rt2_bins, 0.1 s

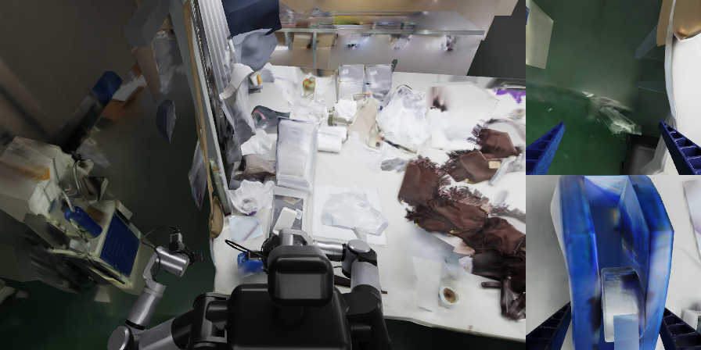R 307 74 48, 8 39 -92, 99 3 10, 80. L 291 416 112, 36 7 -93, 21 -98 0, 102. Camera -122 44 1356, 57 2 -82, 0 -100 -3

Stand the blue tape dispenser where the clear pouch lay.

0 128 128 126 128 128 128 93 128 128 128 128 128 128 1
